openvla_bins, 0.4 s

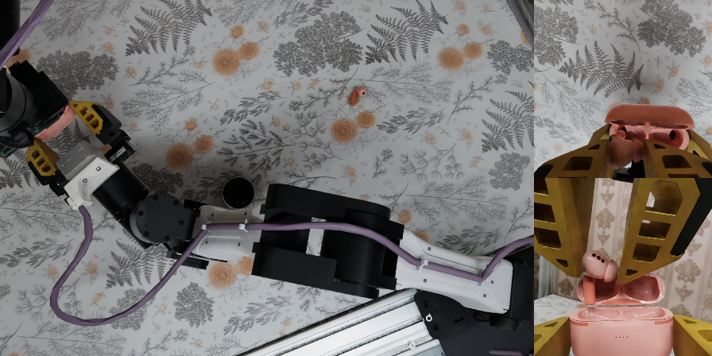R -264 -67 631, -65 -74 -16, 75 -66 0, 60. L -281 -71 589, -24 -2 97, 74 -65 18, 20. Camera 762, 1 -20 -98

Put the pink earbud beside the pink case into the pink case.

128 128 128 128 128 128 149 130 131 136 122 129 128 39
